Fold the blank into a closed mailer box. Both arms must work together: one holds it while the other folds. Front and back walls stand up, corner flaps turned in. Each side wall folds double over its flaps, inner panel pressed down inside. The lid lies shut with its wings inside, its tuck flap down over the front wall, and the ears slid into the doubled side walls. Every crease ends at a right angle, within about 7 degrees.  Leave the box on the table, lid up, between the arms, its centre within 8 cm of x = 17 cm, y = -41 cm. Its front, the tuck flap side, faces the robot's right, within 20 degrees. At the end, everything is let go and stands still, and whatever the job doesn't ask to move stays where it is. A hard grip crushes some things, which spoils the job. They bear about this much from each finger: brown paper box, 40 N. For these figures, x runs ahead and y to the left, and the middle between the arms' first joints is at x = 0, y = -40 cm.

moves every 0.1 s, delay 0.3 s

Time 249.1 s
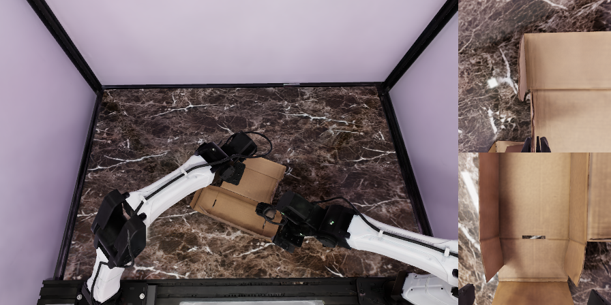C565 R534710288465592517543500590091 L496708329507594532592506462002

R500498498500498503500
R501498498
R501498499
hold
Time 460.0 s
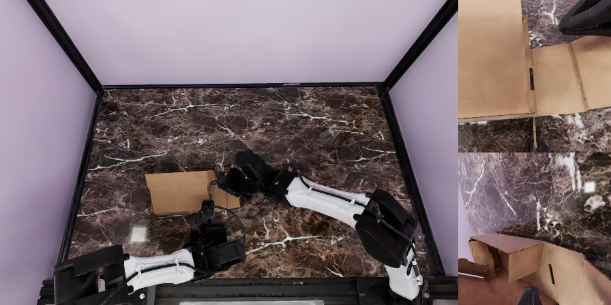C565 R489715319431570516567571480002 L483722295499564577600500501001

R499496501
R499497501
R500498501
hold
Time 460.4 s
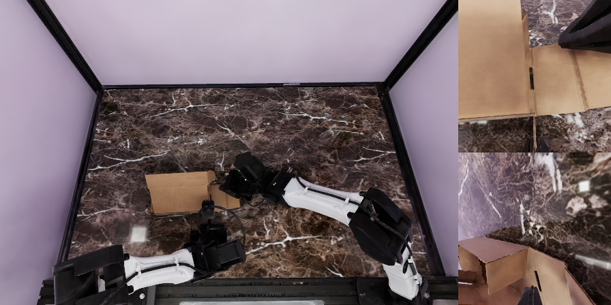C565 R490717319432571516568570479002 L483722295499564577600500501001

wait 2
R500504500 L499501501
R500508501 L499502501499499501500
R500512502 L499503501498499500500
R500516502 L499504501497500500500
R499519502 L500504501496500500500
R499519502 L500505501496500500500
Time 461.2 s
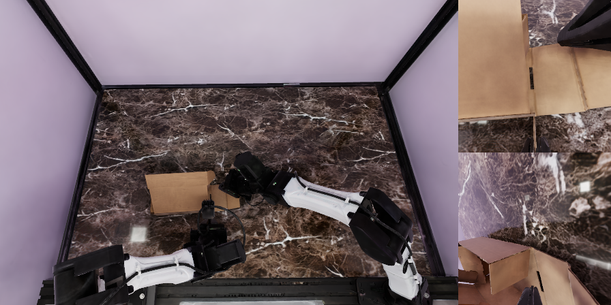C565 R490717319432571516568570480002 L483722295499564577600500501001

R499516502 L500505501495500500500
R500514501 L501505502495500500500
R500513501 L501504502496500500500
R501514500 L501503501497500500500
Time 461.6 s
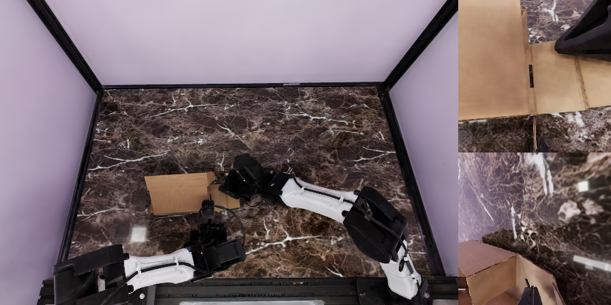C565 R489721319432572516569570480002 L483723295500565576600500501001

R502516500 L501502501
R503517499 L501502501
R503518498 L501502501
R504518498 L501502501
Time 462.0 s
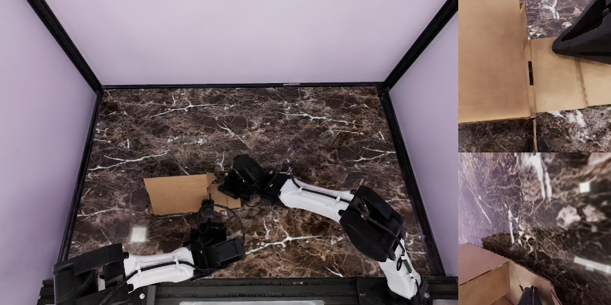C565 R488723320431571516568570480002 L483723295500566575600500501001

R505517497 L501502500
R505516497
R506515497
R506514497
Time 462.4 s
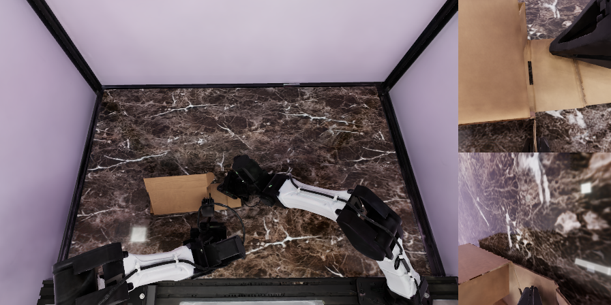C565 R488724320431570517568571481002 L483723295500568574600500501001

R506514497
R506514497
R505513497
R503509497
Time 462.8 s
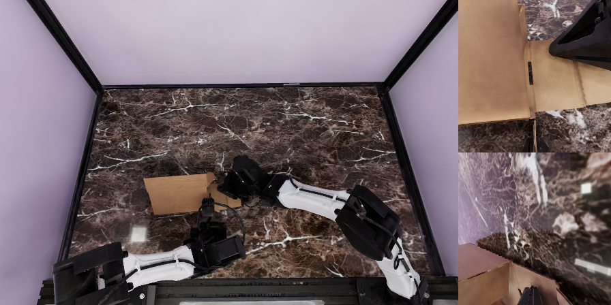C565 R488725320431570517567571481002 L483723295500568574600500501001

R503508497
R503508497
R504508497
R504508497
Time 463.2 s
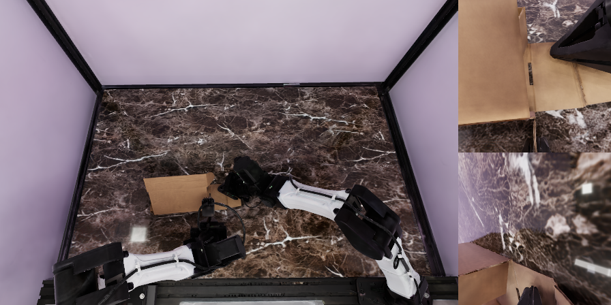C565 R488726320430569517567572482002 L483723295499568574600500501001

R504508497
R503507497498501498500
R503507497498501498500
R503507497498501498500
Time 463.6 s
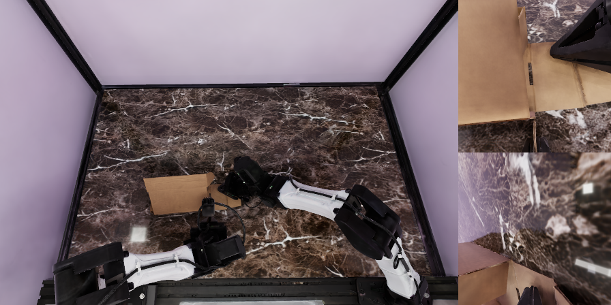C565 R488726320430569517567572482002 L483723295499568574600500501001

R503507497498501498500
R503507497
R504507497
R504506498
R504506498498501498500
R504506498498501497500
R504506498498501497500
R504506498498501497500 L499500500498500500500
R504506499498501497500 L499499501496500500500
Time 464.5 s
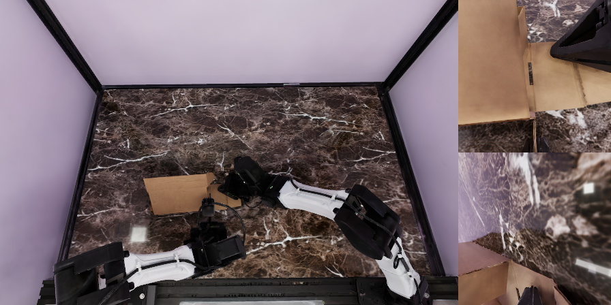C565 R488726320429569517566573482002 L483723295499568573600500501001

R503506499498501497500 L499498501494500500500
R503505499498501497500 L500498502493500499500
R503505499498501497500 L500497502492500498500
R503505499498501497500 L500496502492500498500
R503505499498501497500 L500495502492500498500
R502504499498501497500 L500494503492500498500
R504504499499501497500 L500493503492499498500
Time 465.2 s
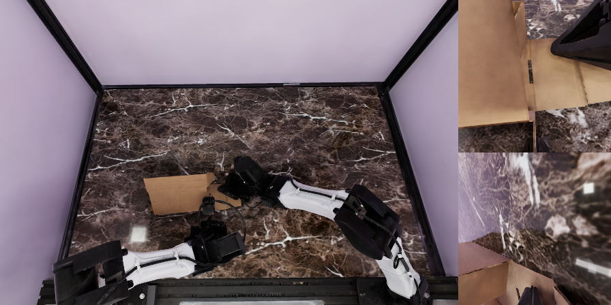C565 R488726320429569517566573482002 L483724295499572569600500501001

R506505498499501497500 L500492503493499498500
R510505497 L500492503495499498500
R513505496500500497500 L501492503
R516505493500499496500 L501492503
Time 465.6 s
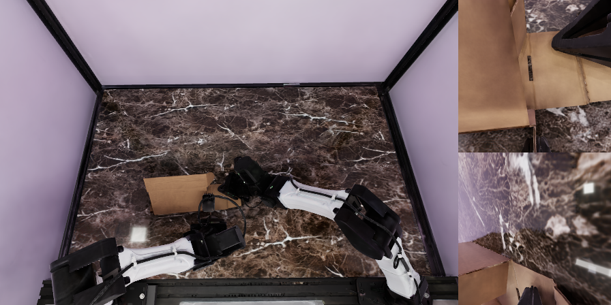C565 R488726320429569517566573482002 L483724295499578562600500501001

R519505490501498495505 L501491503
R522504486500498494505 L501491503
R525504483500498493505 L501491503
R525505482500498493505 L501491503
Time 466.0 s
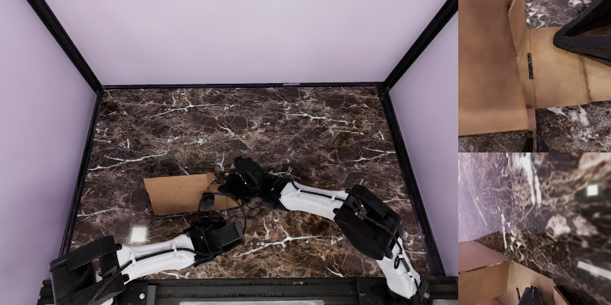C565 R489726320427566518564575485001 L483724295499580560600500501001

R524505482500497493500 L501492503
R523505481501497493500 L501492503
R522505481501497493500 L501492503503500499500
R521505480500498492500 L502492503503500499500
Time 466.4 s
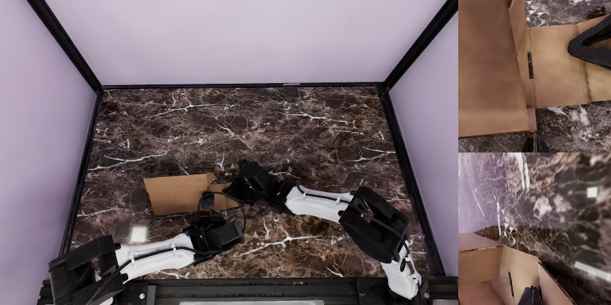C565 R493726316427566519565575488002 L483724295500581559600500501001

R520505480500498492500 L502494503503500499500
R517505481500498492500 L502496503
R515505481500498492500 L502497503
R512505484499498493500 L502497503
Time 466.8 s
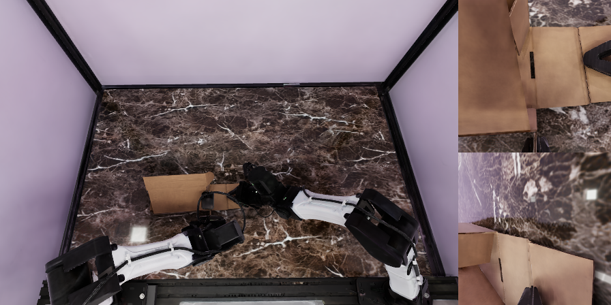C565 R497726314427565519565575491002 L482723295500581559600499501001

R510505486499499493500 L501498503
R509504487498499493500 L500498503
R509504488498499493500 L500498503
R509504488497499493500 L500498502
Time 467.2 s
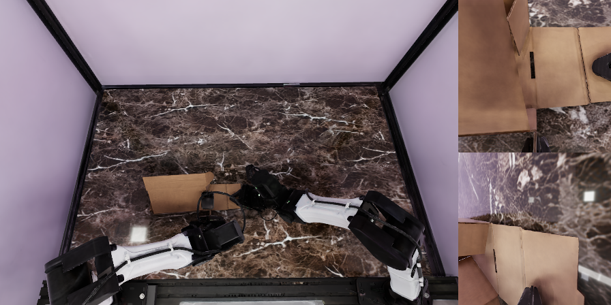C565 R498726312427566520566575493002 L482723295500581559600499501001

R509504487497499493500 L501498502
R508504488497499494500 L500498502
R507505490497499495500
R505505493497499496500
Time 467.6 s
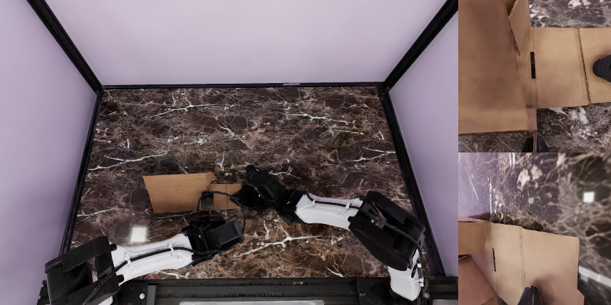C565 R499726312428566521567574493002 L482723296500580560600500501001

R504504495498499497500
R503504497
R502504498
R501504499
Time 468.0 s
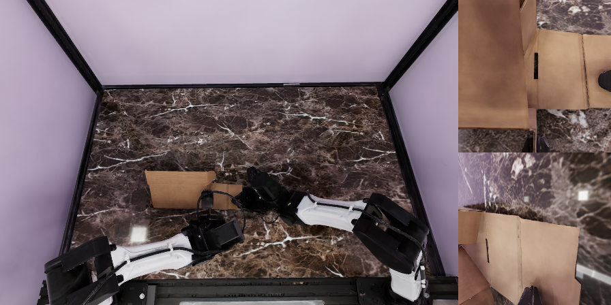C565 R500726310430569519569572493002 L482722296499579561600500501001

R501504499
R501504499
R501504499
R501504499
R501504499
R501503499
R501503499
R501503499
R501503499
R501504499 L500503499
R501504499 L500504499
R501503499 L500504499499500500524
R501504499 L500503499499500500524
R501504499 L500503499499500500517
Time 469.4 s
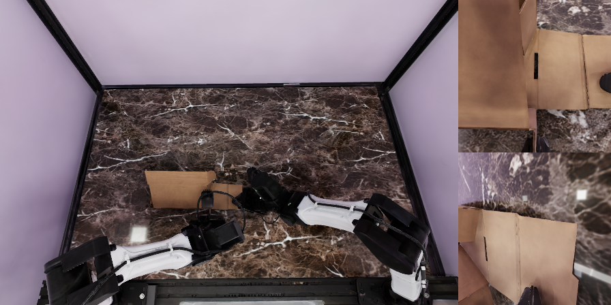C565 R500726309431570519570571493002 L482722296500579561600500501001

R501503499 L499504499
R501504499 L500504499
R501504499 L499504498
R501503499 L499504498
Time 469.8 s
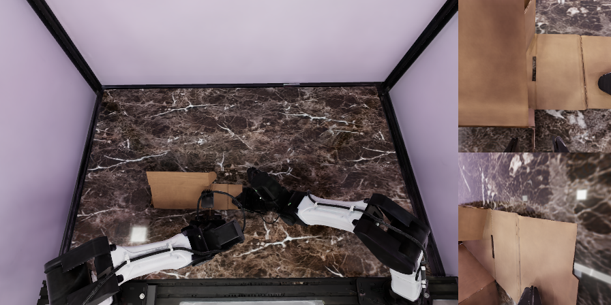C565 R500726309431570519570571493002 L483722296500579561600499501025

R501503499 L499504498
R501504499 L499504498
R501504499 L499504498
R501504499 L499500495
R501503499 L499495493
R501504499 L499491490
R501504499 L498487488
R501504499 L500478483
R501503499 L501470480
R501503499 L502464477
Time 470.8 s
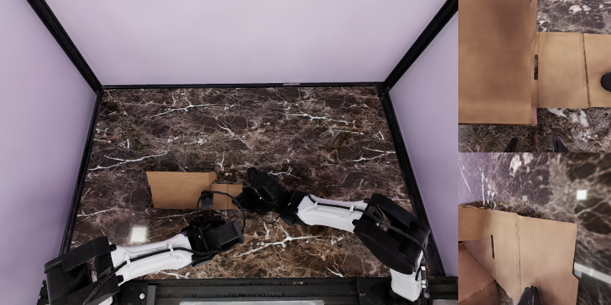C565 R500726309431570519570571493002 L482722295499580560600500501025

R501504499 L503461477
R501503499 L492462482501493493500
R501503499 L479465487501487489500
R501498499 L470475495501482484480
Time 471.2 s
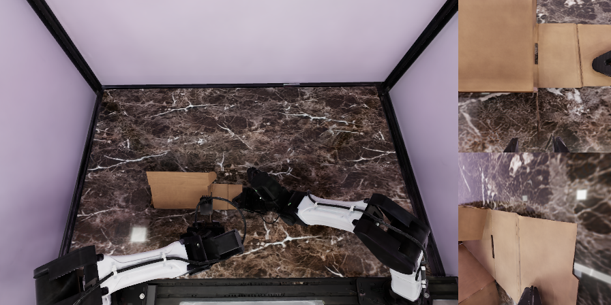C565 R500726309431570519570571493002 L482716288501580559600500499025

R501494499 L465488500500479481481
R501489499 L465499504499478481488
R500484500 L468503507498477479500
R502470502 L476501508499478475500
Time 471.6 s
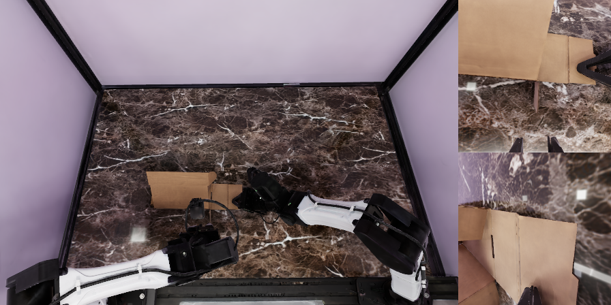C565 R501726309431570519570571493002 L477707285506579561598484510002

R505455504501500503500 L480499508499479473500
R502455507517486501500 L481499508499479472500
R495456512534472500500 L482498509499479472500
R485455518549460501500 L483499508499480473500
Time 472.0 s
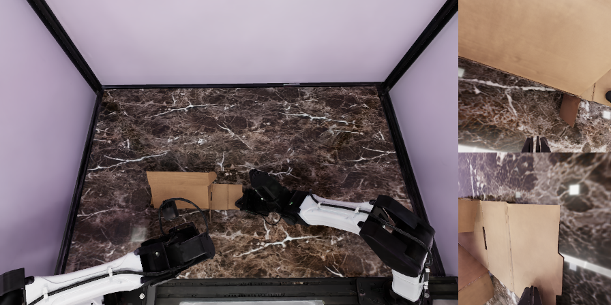C565 R505726306437577514576564489002 L465708288507578562589468531001

R479453523557453502500 L483499508499480473500
R476452524560449502500 L483500508499480473500
R473452525562447501500 L482500508499480473500
R471451525563446500500 L483504508499481474500
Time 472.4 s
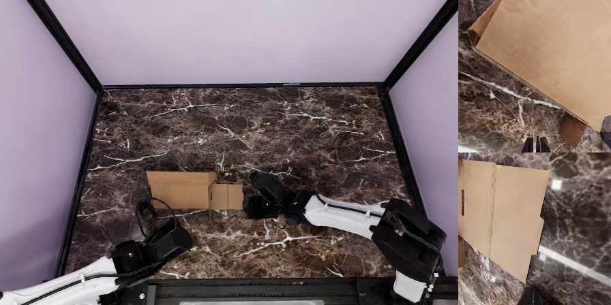C565 R510726302444582510581552527002 L457708290512576564571448548001

R469451526563446500500 L485507508499483475500
R467451526563446499500 L486511507499484475500
R465450527563446499500 L487512508500485475500
R461449527562445499500 L496510507500490481500
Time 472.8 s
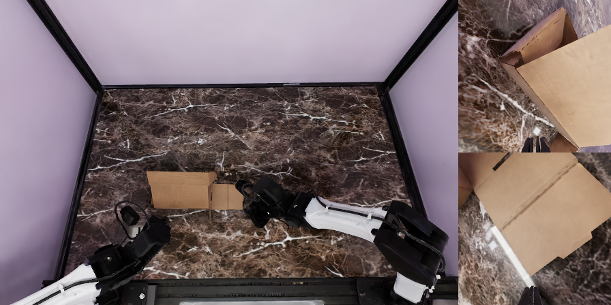C565 R510726301446583513554521582002 L448710293515573567546435561001

R458448527562445498500 L504509508501495486500
R455448528561445498500 L511508508501499491500
R451448528560445498500 L511509508502501493500
R449449528559445497500 L509510507501500495500
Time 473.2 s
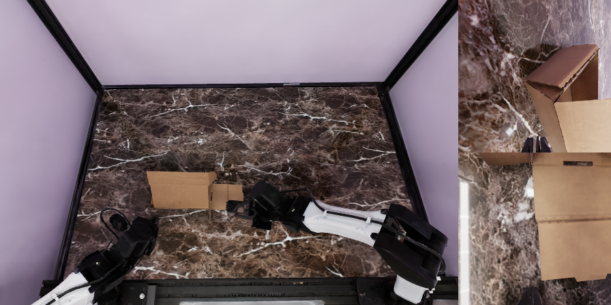C565 R510726300449584518500479598002 L442715294517571569525429566001

R448452528558445496500 L508509508502500495500
R449458527545460502500 L508502508503500495500
R450461527532476508500 L508498508503501495500
R449465527522489514500 L507495506503501495500
